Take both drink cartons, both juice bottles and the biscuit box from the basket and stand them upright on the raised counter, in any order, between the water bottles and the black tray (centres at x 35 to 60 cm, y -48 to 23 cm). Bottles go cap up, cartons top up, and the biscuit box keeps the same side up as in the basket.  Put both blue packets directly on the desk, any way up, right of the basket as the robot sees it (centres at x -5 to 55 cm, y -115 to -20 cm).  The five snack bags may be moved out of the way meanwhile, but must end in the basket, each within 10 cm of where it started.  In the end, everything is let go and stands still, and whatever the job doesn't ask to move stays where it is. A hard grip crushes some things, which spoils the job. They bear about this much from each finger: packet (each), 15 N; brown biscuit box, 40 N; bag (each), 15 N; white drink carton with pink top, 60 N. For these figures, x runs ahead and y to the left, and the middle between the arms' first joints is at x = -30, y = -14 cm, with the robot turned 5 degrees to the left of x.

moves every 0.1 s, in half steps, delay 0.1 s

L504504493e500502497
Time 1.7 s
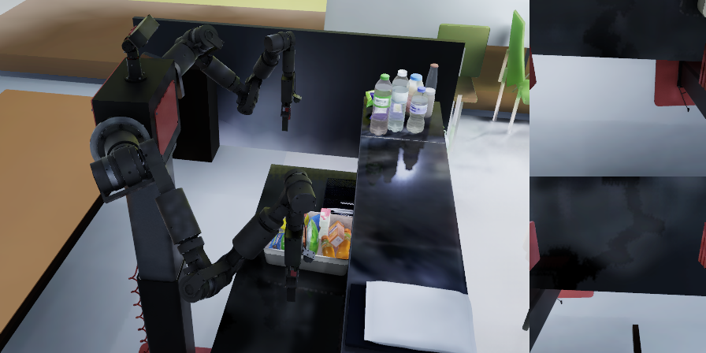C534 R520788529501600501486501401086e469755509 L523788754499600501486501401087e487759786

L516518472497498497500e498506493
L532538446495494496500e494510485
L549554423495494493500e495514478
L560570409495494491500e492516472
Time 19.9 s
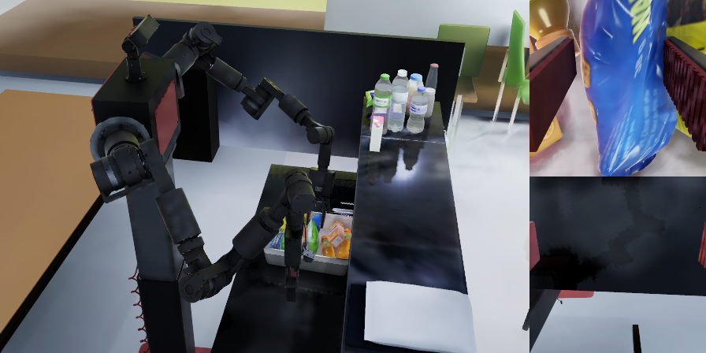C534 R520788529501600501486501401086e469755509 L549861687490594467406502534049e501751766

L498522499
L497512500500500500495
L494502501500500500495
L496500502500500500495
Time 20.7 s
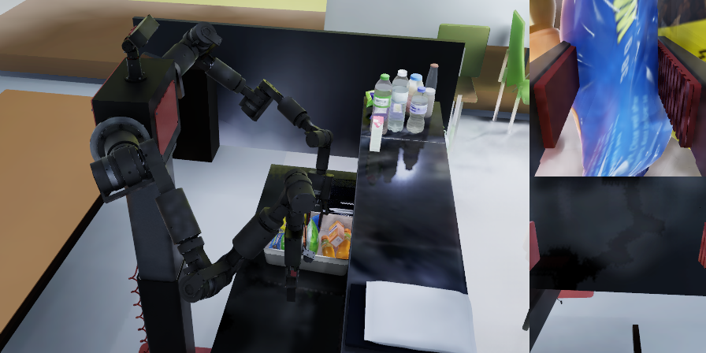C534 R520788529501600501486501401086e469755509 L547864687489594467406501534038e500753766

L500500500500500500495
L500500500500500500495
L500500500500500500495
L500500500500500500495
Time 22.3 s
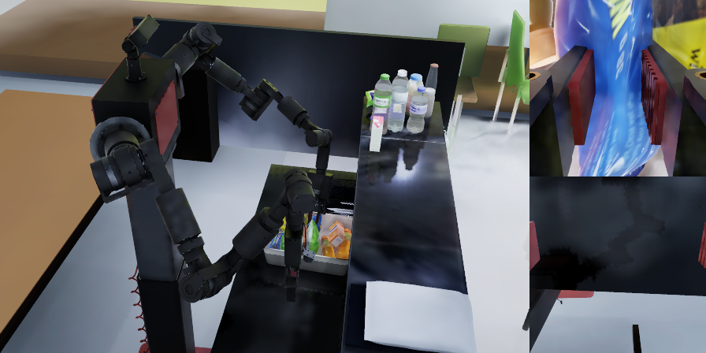C534 R520788529501600501486501401086e469755509 L547862688489594468406501535021e500752767

L500472500500506500500
L500472500
L501470498500504500500
L502482501
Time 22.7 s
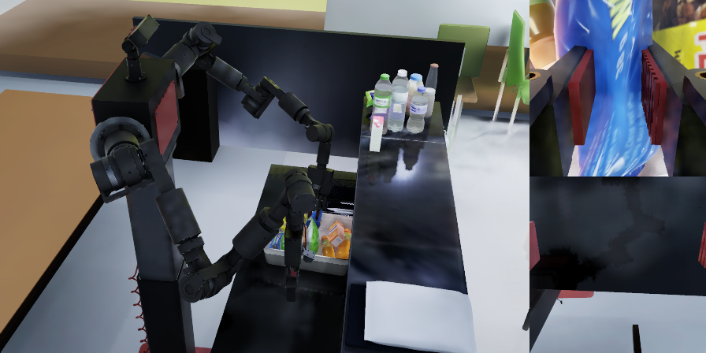C534 R520788529501600501486501401086e469755509 L546857688487594469408500539021e502750768

L503484500
L500476500
L500482500
L502484501500502500500
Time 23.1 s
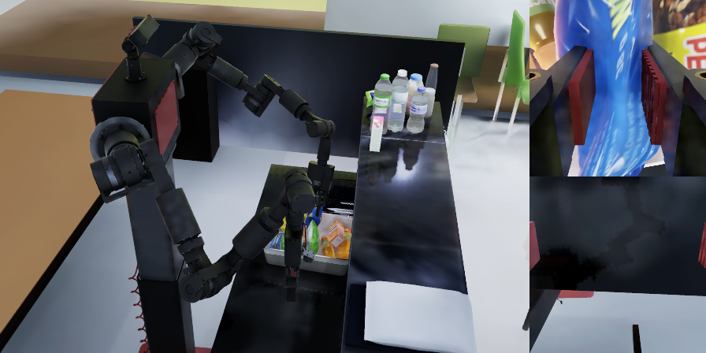C534 R520788529501600501486501401086e469755509 L547853688487594468408501539021e503749770

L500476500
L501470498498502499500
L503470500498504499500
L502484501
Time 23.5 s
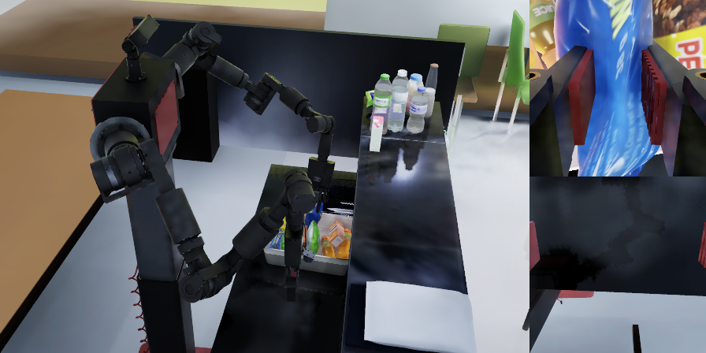C534 R520788529501600501486501401086e469755509 L547847688487594468409501541021e503747772

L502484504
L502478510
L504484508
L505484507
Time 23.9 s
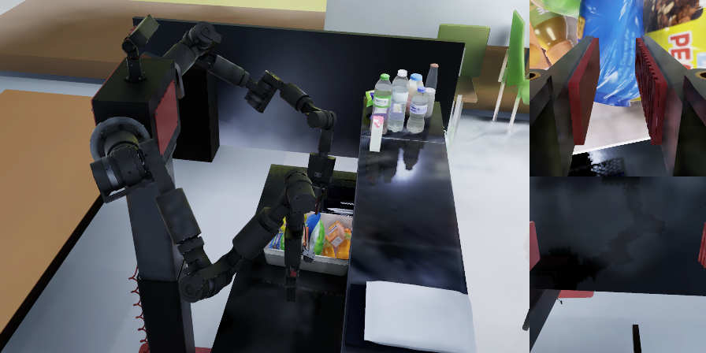C534 R520788529501600501486501401086e469755509 L547844689487594468409501542019e504745773

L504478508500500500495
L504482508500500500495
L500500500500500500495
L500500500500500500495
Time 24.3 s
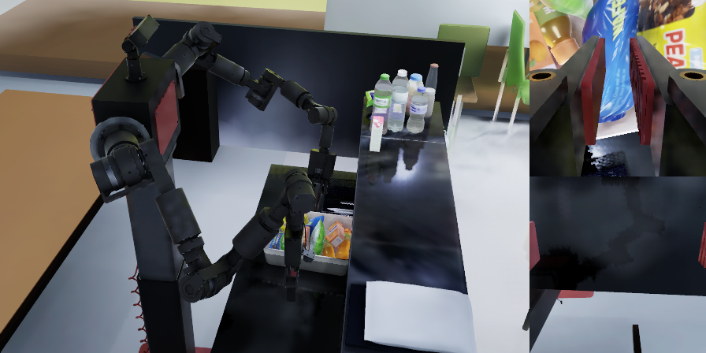C534 R520788529501600501486501401086e469755509 L547841690487594468409501542013e504745774

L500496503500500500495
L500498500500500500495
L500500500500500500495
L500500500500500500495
